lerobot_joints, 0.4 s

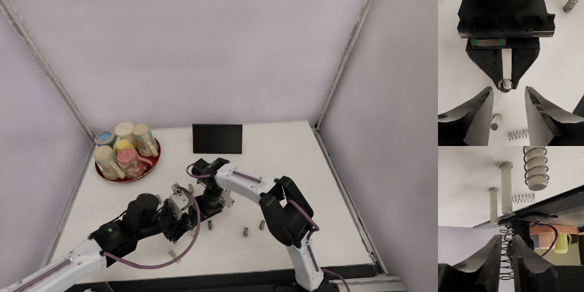R joints 42 118 93 -63 -29 98, 226 51 89, -30 39 -87, -82 -57 3, 14. L joints -45 60 39 -12 9 6, 211 66 141, 45 -67 -58, -82 -57 1, 36. Camera -105 -46 859, 66 -1 -75, -5 -100 -3
{"right_j1.pos": 42.0, "right_j2.pos": 118.5, "right_j3.pos": 93.2, "right_j4.pos": -62.9, "right_j5.pos": -28.6, "right_j6.pos": 97.7, "right_grip.pos": 16, "left_j1.pos": -44.6, "left_j2.pos": 60.3, "left_j3.pos": 39.3, "left_j4.pos": -12.2, "left_j5.pos": 8.8, "left_j6.pos": 5.5, "left_grip.pos": 42}

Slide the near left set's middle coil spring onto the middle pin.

{"right_j1.pos": 42.0, "right_j2.pos": 118.5, "right_j3.pos": 93.2, "right_j4.pos": -62.9, "right_j5.pos": -28.6, "right_j6.pos": 97.7, "right_grip.pos": 0, "left_j1.pos": -44.5, "left_j2.pos": 61.1, "left_j3.pos": 40.4, "left_j4.pos": -11.5, "left_j5.pos": 8.0, "left_j6.pos": 5.1, "left_grip.pos": 42}
